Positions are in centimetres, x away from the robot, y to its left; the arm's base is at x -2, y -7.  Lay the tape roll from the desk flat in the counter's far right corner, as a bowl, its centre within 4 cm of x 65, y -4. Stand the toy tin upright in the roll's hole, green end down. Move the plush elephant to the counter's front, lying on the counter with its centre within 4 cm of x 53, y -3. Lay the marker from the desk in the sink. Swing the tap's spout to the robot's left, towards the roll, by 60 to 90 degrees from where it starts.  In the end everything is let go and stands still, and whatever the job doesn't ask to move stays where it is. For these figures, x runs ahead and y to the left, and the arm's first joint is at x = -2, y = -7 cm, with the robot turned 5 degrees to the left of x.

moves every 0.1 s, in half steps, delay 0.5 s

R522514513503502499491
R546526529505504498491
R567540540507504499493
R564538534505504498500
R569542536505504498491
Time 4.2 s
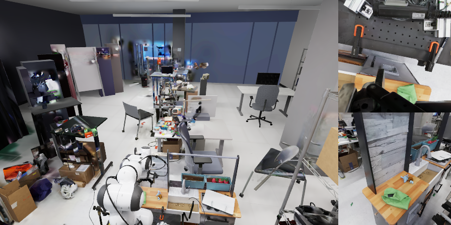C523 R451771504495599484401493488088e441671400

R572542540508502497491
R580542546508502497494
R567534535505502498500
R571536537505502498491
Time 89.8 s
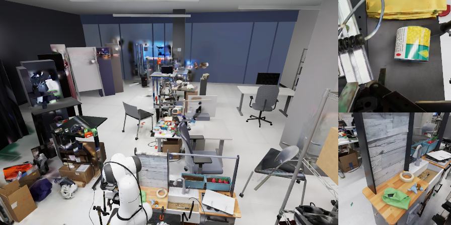C523 R391820487491591460401498516084e432669446

R495490497502510501500
R495490497502510501500
R495492497502508501500
R496494500
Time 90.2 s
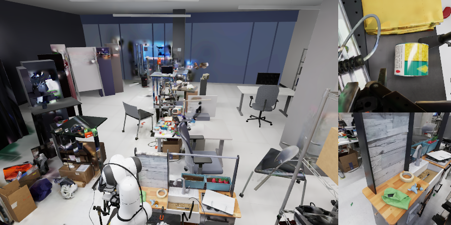C523 R389819482492591458402501521084e433668443

hold
hold
hold
R501504503
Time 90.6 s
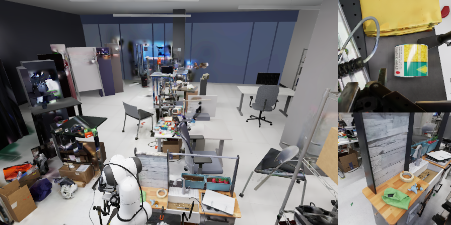C523 R389819481491591459403501524084e434668442

R501504503
R501504503
R501504503
R501504503
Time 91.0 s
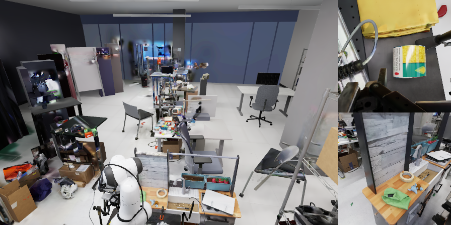C523 R389818481490591459403500526084e435668441

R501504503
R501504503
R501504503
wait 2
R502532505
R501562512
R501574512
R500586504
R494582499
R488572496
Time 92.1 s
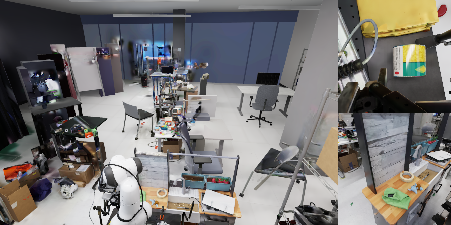C523 R389818482490591460403500526084e434668442

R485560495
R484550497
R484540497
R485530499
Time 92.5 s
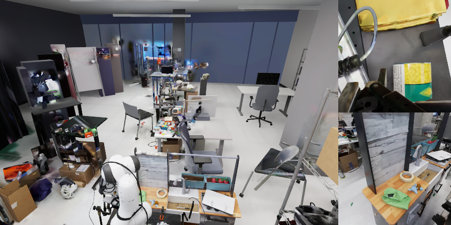C523 R390828482489591460404501527084e429670449

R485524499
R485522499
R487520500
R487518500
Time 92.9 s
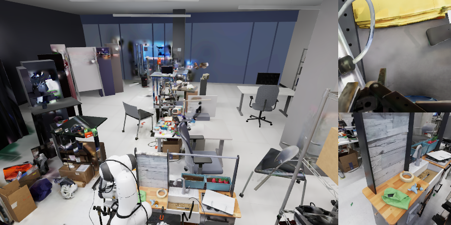C523 R390837481490591460404502527084e423674456

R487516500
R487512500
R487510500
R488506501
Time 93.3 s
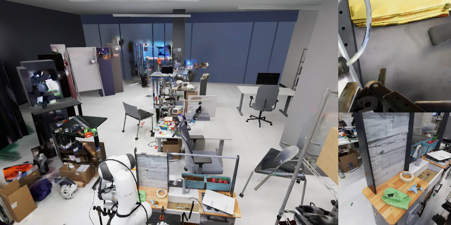C523 R390840480490591460404502527084e420676460

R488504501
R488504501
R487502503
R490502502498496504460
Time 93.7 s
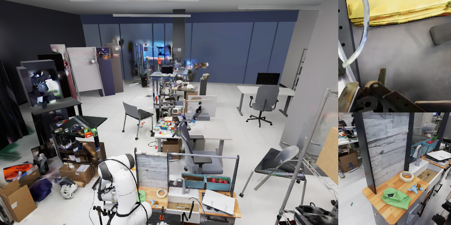C523 R390842480491591460404502527084e419678461

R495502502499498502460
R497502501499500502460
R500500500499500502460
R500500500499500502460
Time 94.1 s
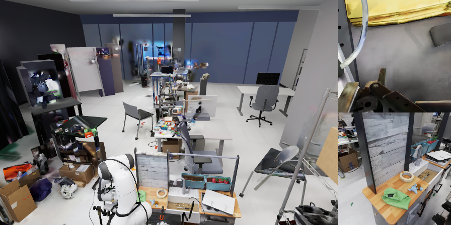C523 R389843480490591460404501526084e418678462

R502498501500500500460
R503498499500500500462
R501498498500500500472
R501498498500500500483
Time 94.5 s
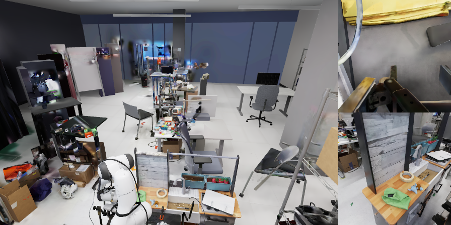C523 R388843480490591460403500525054e418678462

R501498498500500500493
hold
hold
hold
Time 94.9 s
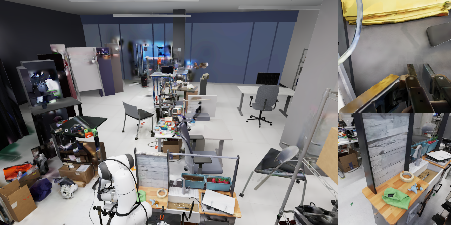C523 R388843480490591459403500525012e418679463

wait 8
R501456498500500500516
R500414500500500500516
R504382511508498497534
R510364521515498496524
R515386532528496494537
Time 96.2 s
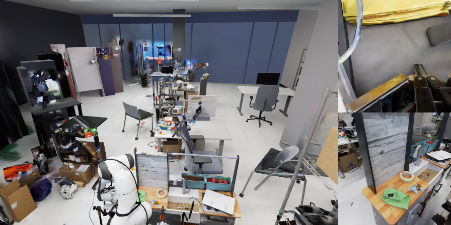C523 R388843480490591459403500525000e418678462

R522414537536496491530
R518448522529498492520
R518470527530498493525
R514482531530496493516
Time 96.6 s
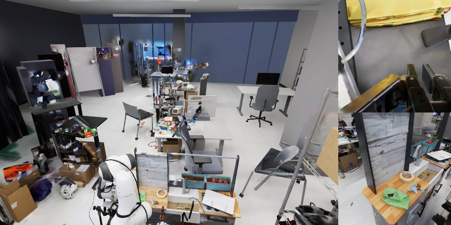C523 R388835482490591460403500524020e423674456

R510486534530496493514
R504490524522498495505
R503490521520498496515
R503490521518498495515
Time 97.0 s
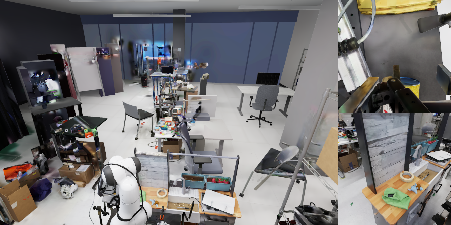C523 R390822488493596474402499521053e433668442

R504488524518498495512
R504488524518498495500
R504488524517498497500
R505488522517498497500
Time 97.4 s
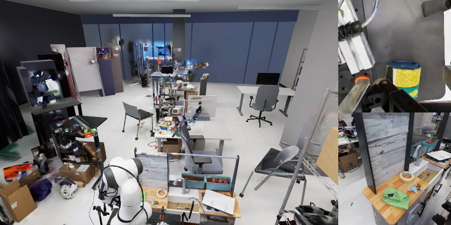C523 R392821492497599486402499519070e436667438

R502490519514500498500
R500492513510500498500
R498494508507500499500
R496496507
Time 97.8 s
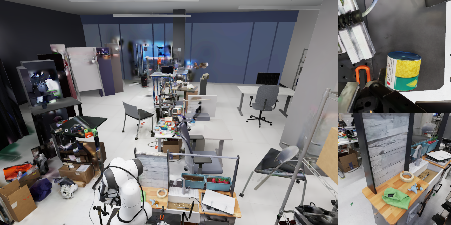C523 R393820495499600493401500517083e437667436

R497496505
R497496505
R498496504
hold
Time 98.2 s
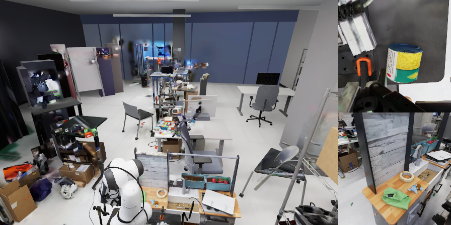C523 R393819497500600498401500516083e437667435

hold
hold
hold
hold
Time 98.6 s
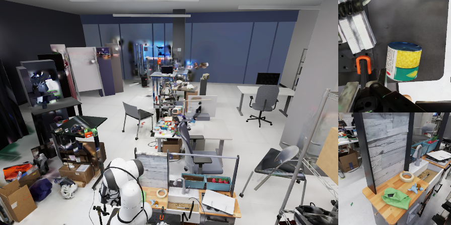C523 R393819497500600499401500516083e437667434

hold
R509526509503508499500
R520550519505516498500
R523580520504518497500
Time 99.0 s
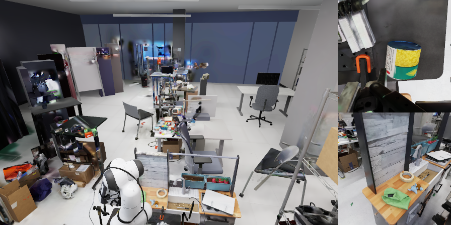C523 R393818497500600500401500516083e437667434

R521596517501518498500
R512590512498514499500
R504584506496508500500
R499574506496504500500
R496564509
R495554511
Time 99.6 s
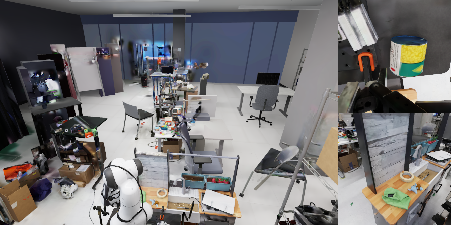C523 R396823500501600505403499522083e435668439

R494548508
R494542508
R496538509
R497534510
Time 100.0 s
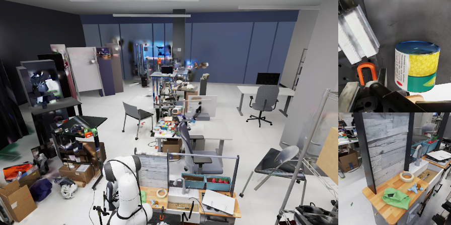C523 R398833499500600505404499526083e430671451

R500532509
R500530509
R500528509
R500526509
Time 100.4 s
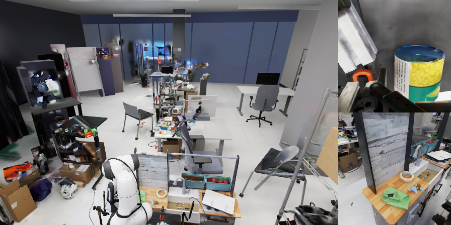C523 R397838499499600504404498527083e427674458

R502522510
R502520510
R502518510
R502518510
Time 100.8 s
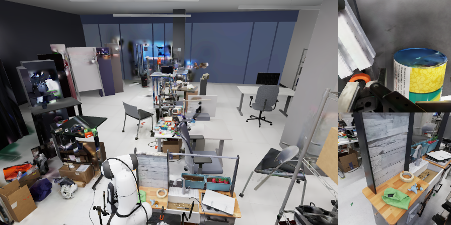C523 R397840499499600504404498527083e425675460

R502516510500500496460
R503516508500500496460
R503514508500500496460
R503514508499500497460
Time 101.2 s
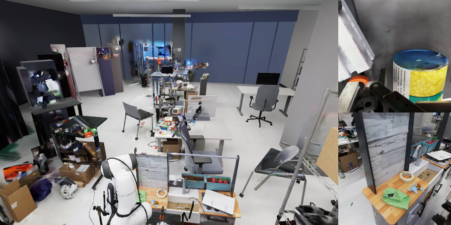C523 R396841499499600504404498527083e423676462

R503514508499500497460e493512519
R504514506499500497460
R506514505497500496460
R507514504
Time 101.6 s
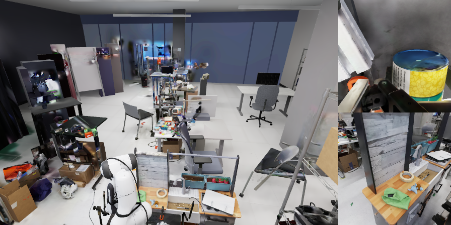C523 R396842499500600504404499527066e423677462

R507514504
R508514502
R509514500
R509514500
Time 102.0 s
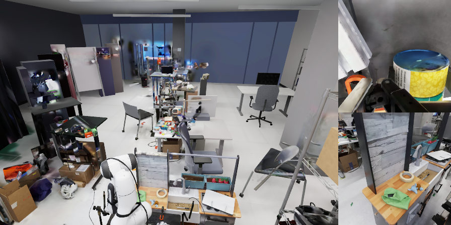C523 R396842499500600505404499527064e422677462

R509514500
R509514500
R509514500
R509514500
R509514500
R509514500
R509514500
R508490502
R509468504
R511444505
R512420508
R514396513
R517380515
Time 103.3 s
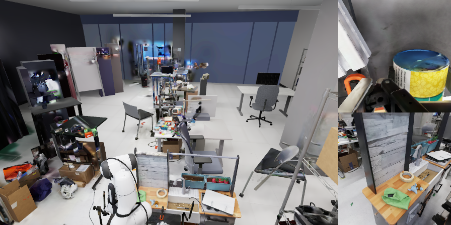C523 R396842500500600505404499527064e423677462

R518368518
R517360520
R517392511
R513428502
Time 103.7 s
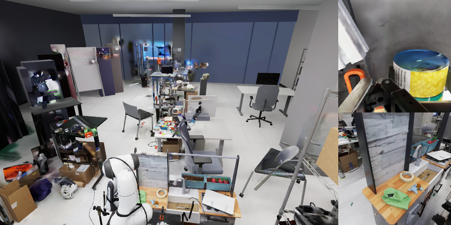C523 R395837502500600503404499528064e427674458

R510462489
R508484484
R507494481
R506494483
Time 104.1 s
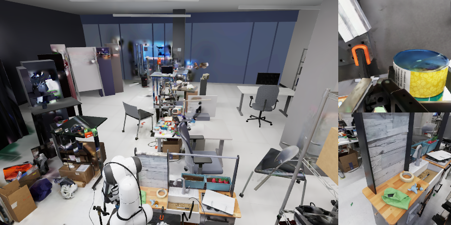C523 R395821507501600503404500528064e433669443

R504492487
R504490493
R504492497
R504494500
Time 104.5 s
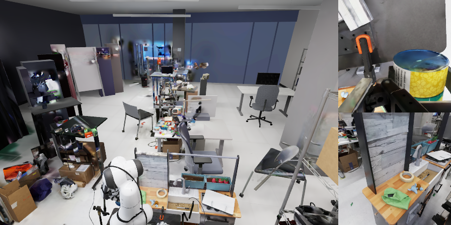C523 R396815508501600504404500528064e436667436

hold
hold
hold
hold
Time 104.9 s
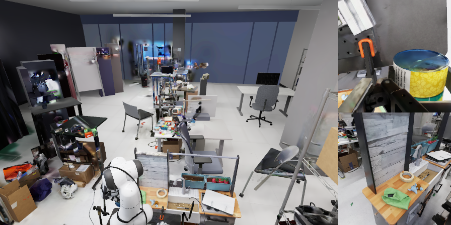C523 R396815506501600503404501527064e437667434

hold
hold
hold
hold
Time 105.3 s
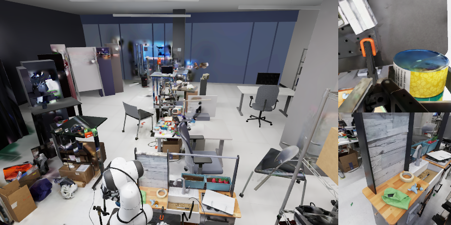C523 R397814506501600503404500527064e437667433

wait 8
R496500503
R496500503
R498500504502502501490e499500502
R500502509498508504490e498500508
R503504517497516505490e496502518
R505508527494524508490e492504530
R508512538492532512490e490506542
R512518548488542514490e491508556
R516522557485548517490e489512568
R523528567484556519490e490514580
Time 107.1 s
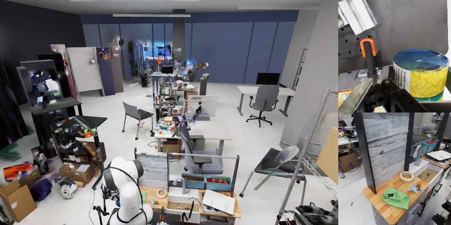C523 R397815506501600503404500528064e437667434

R527532576482562522490e491520587
R535538584481568524490e493524595
R543542590480572526490e499530602
R551548596480576526490e506536606
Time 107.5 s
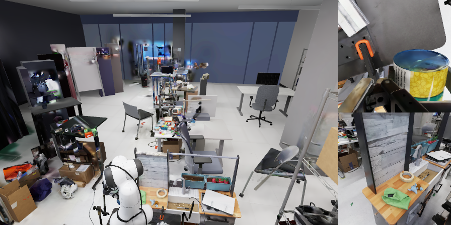C523 R398816511495600499411496545064e436668438

R558552600481580529490e511542608
R562558604483584530490e518548609
R572562607485586531490e522554609
R586566607487588531490e530560606
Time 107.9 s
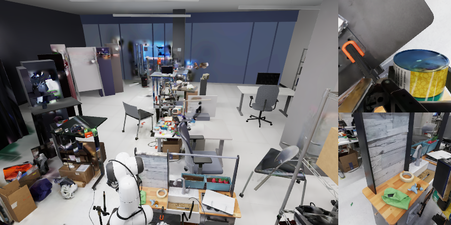C523 R402819522482598496431490572064e435670449

R599570607489588530490e536564603
R613574605492588530490e543570599
R622576600496586527490e548574593
R631578596498586526490e552576586
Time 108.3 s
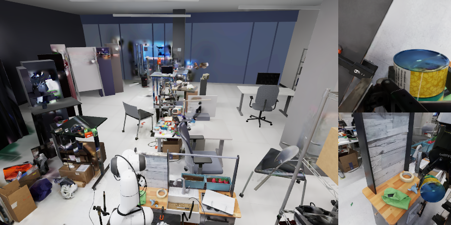C523 R412826537466594501470489595064e437675463

R636580585499582524490e553578577
R641580576501580521490e552578570
R644578566502576519490e552578561
R641576554504572515490e551576554
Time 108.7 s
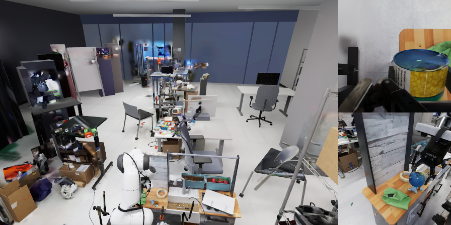C523 R428835553456588516518491598064e443683477

R637572543505566513490e549572544
R629568532505560512490e546568538
R617560524505552509490e542562532
R603554517504544506490e535554524
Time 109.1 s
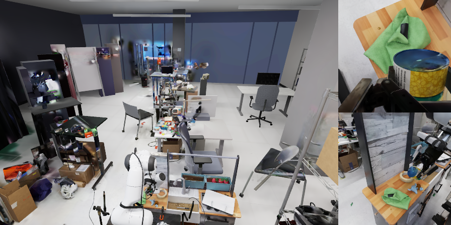C523 R449845565457583536559495581064e451693488

R586544511504536506490e529544519
R566534506503528504490e520534514
R544524502501518503490e511524510
R523516498500510500490e504514506
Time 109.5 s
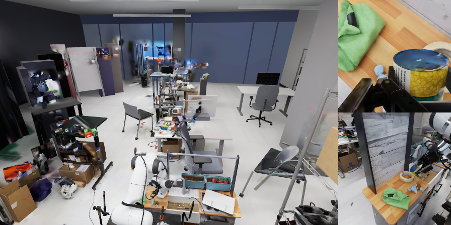C523 R470855571467579552584498555064e459703494

R509508495
R503506495
R502504492
R502504492
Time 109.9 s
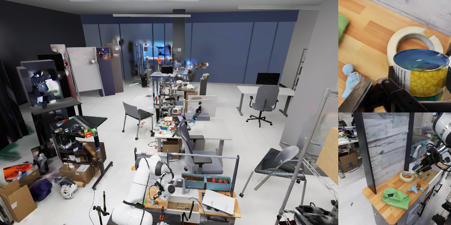C523 R483860574476577559592500538064e464709496

R500504491
R500504491
R500504491
R500502491
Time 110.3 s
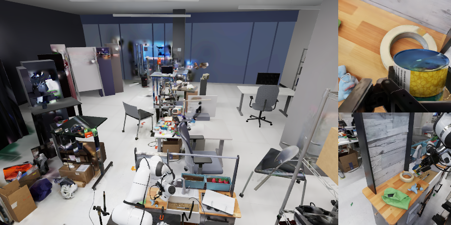C523 R484861574477577560593500535064e465711497

R498500495
R497498496
R496498498
R496498498
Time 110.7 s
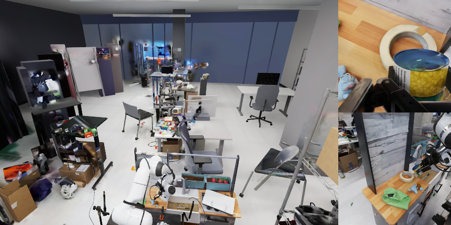C523 R485862574478577560594500535064e465711497

hold
hold
hold
hold
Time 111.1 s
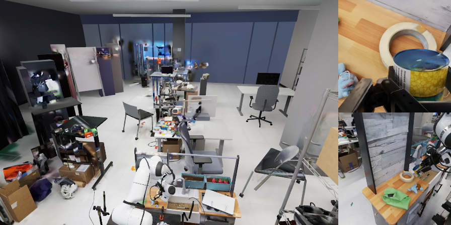C523 R485862574478577559594500535064e464711497

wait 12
R495502515514500507490
R489504530530500512490
R489510541539500515490
R495520542545500513490
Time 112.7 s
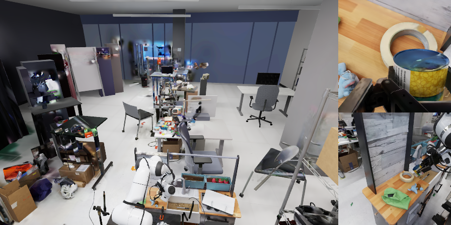C523 R485862573478577559594500535064e464711497

R495528542547500514490
R492532547547498514490
R490532551547498514490
R490534557547500512490
R490540557547500514490
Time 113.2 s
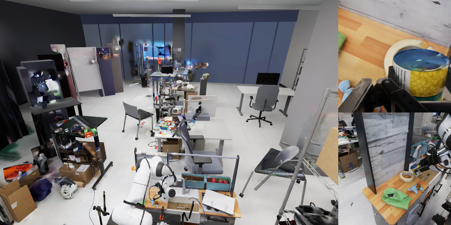C523 R481860578473566570594502535064e466712497

R491548556545502513490
R496554540531502509490
R502558528519502503490
R505554518509500500490
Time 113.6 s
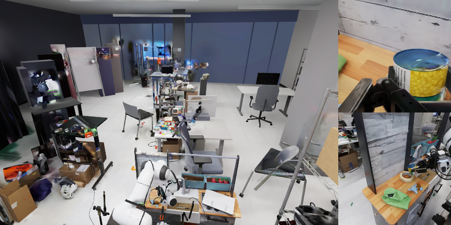C523 R479860584467545583593502535064e473720498

R504546515
R503544513
R503548508
R500544504
